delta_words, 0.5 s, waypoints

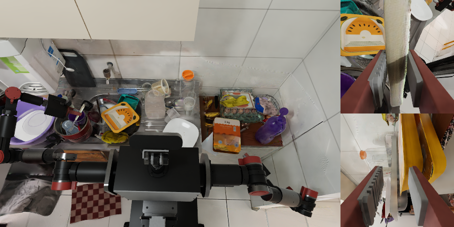R 492 1234 369, -50 1 86, -1 100 -1, 24. L -494 942 521, 75 66 4, 41 -42 -81, 17. Camera 1321, 1 88 48, 100 -1 0

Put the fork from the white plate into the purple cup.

R right 0 close 1 L left 9 down 3 away 4 tipaway 1 ccw 1 close 15
